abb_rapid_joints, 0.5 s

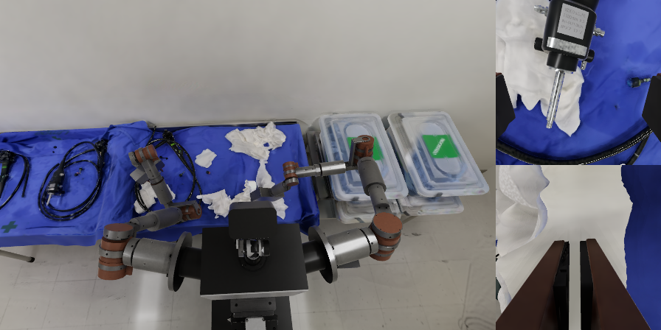R joints -22 69 -1 -100 62 51 86, 313 -42 72, 5 54 -84, 18 -83 -52, 4. L joints -121 -106 72 -120 31 128 -21, 452 465 144, 24 3 -97, 66 -74 14, 72. Camera -174 22 1321, 49 -3 -87, -5 -100 0
T_ROB_R: MoveAbsJ [-22.1,69.1,-1.3,-100.2,62.1,50.9,85.5], vmax, fine, tool0;
T_ROB_R: g_MoveTo 4.1;
T_ROB_L: MoveAbsJ [-121.4,-106.4,72.1,-119.7,30.6,127.7,-21.1], vmax, fine, tool0;
T_ROB_L: g_MoveTo 72.0;

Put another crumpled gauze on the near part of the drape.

T_ROB_R: MoveAbsJ [-24.3,69.4,-2.2,-98.0,60.8,48.9,84.2], vmax, fine, tool0;
T_ROB_R: g_MoveTo 0.0;
T_ROB_L: MoveAbsJ [-121.2,-106.7,72.3,-119.9,30.8,127.7,-21.2], vmax, fine, tool0;
